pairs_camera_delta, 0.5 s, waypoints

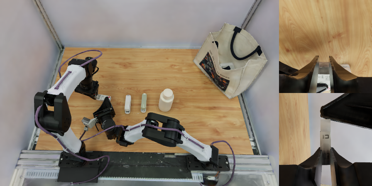R -171 39 968, -43 -77 47, -3 -51 -86, 15. L -236 16 977, -20 46 87, 22 -84 49, 18. Camera 970, -1 -50 -86

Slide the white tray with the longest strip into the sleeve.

R: position x=-1 y=+1 z=+1 rotation rx=+0.0 ry=-0.3 rz=-0.6 grip=-3 | L: position x=+5 y=+2 z=-1 rotation rx=-0.1 ry=-0.1 rz=-0.2 grip=-1
